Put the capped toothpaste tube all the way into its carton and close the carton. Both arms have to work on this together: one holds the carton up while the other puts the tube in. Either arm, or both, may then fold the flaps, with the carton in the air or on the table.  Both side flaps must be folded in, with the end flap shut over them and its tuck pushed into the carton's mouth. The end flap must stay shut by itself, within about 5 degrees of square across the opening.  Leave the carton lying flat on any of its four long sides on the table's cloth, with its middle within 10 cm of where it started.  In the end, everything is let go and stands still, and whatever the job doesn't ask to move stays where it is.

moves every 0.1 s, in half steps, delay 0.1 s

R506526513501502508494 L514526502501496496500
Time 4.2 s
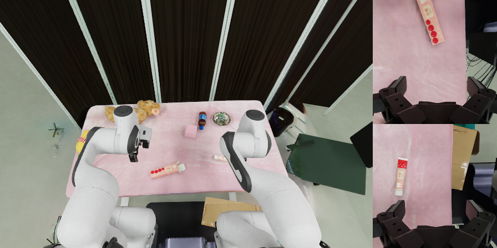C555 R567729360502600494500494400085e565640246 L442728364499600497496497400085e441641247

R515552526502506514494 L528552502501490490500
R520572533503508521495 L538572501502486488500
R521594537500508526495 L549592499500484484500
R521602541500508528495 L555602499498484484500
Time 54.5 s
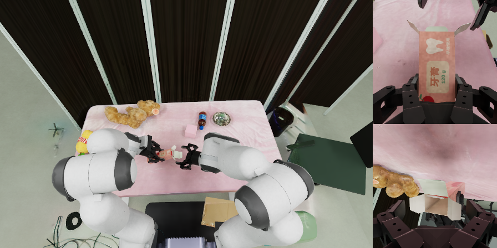C555 R492757377422549539468521408085e560633290 L471768380574567502503499400043e438635303

R471492494
R468494496
R466494497
R470492500
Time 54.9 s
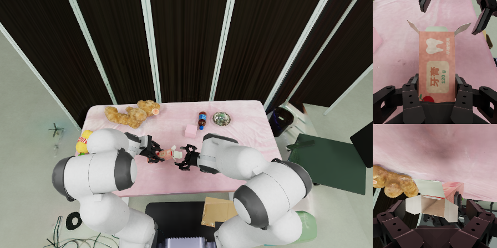C555 R490758376422549539468521408085e559634291 L471768380574567502503499400043e438635303

R474490500
R480486501
R482484501
R484480502
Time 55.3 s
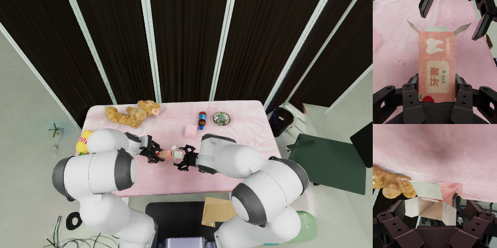C555 R489759377422549538468521408085e558634292 L471768380574567501502499400043e438635303

R484480502
R486482500
R490484499
R496488497
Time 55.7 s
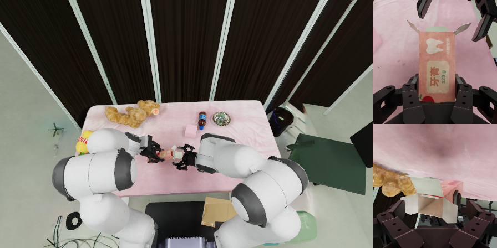C555 R487758377421548538469521407085e558634292 L471768380574567501502500400043e438635303

R500492498
R504492499
R504494499
R503496496
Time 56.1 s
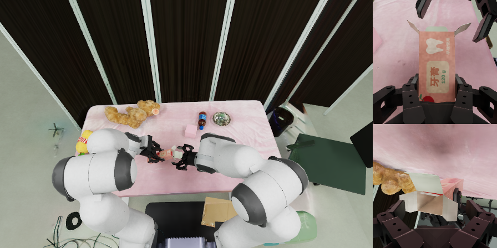C555 R487757377420547538468521408085e558634292 L471767380574567502502500400043e438635302

R503496496
R501496494
R501496494
R501496494
R503496496
R503498496
hold
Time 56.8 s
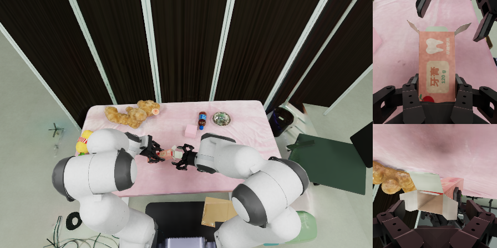C555 R487757377420547538468521408085e558634292 L471767380574567501502499400043e438635302

hold
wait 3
L484508500
L470518500
L456522500499500490490
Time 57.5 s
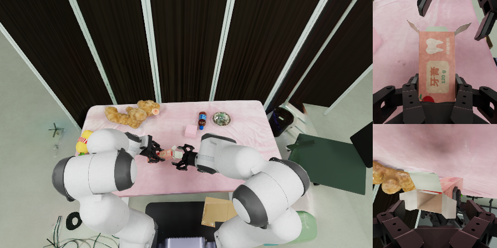C555 R487757376420547538468521408085e559634291 L470768380574567502503499400043e438635303

L444526498501500480490
L440518498501502464490
L439510504502502454490
L448492513503502448490
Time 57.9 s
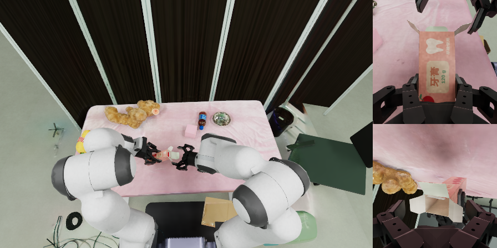C555 R487757376420547538468521408085e559634291 L465767377582557501503499400043e436636307

L457478522503500446490
L472468524504500444490
L482460526506498444490
L490464525506498444490
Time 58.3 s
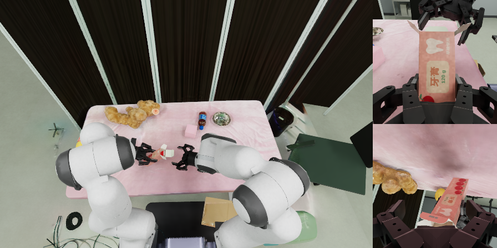C555 R487757376420547538468521408085e559634291 L461760376594533500501498400043e434640317

L492468525505498446490
L491486523505496460490
L490502525505496477490
L491510523506496487490
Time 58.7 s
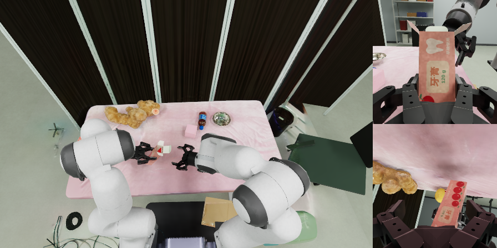C555 R487757376420547538468521408085e559634291 L461755377599515500501497400043e432644324

L493508523505496491490
L491516523505496505490
L487530522505496519490
L487548518505498535490
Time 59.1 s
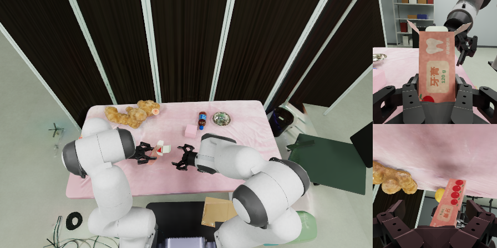C555 R487757376420547538468521408085e559634291 L460759378598519501502498400043e433644325

L492556511504498545490
L507554505501500551490
L519548495499500552490
L530534488499502552490
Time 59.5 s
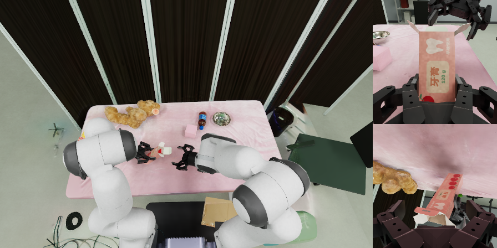C555 R487757376420547538468521408085e559634291 L459768382591541502503499400043e435642322

L537522483499502552490
L541504483500502544490
L539488483499500536490
L532482484500500526490
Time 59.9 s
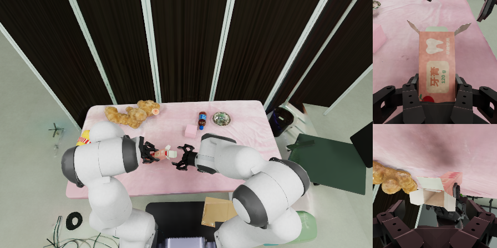C555 R487757376420547538468521408085e559634291 L465772382579561501502499400043e438638313

L532476484500500516490
L534472485501500510490
L524480485
L514488486
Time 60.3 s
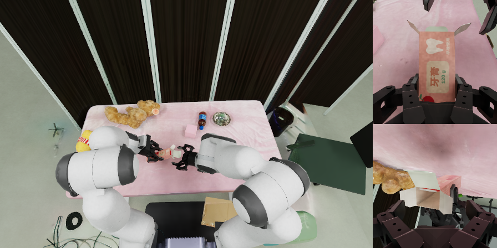C555 R487757376420547538468521408085e559634291 L471768381575566502502500400043e439636305

L504494486
L498500488
L495500489
L497500490
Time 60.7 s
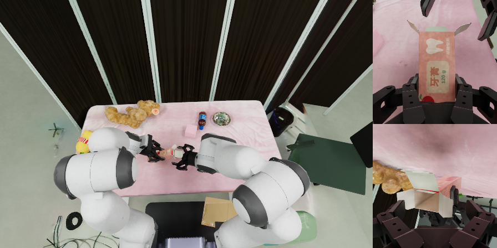C555 R487757377420547538468521408085e559634291 L471768381574567501502499400043e439635304

L499496494
L501496496
hold
hold
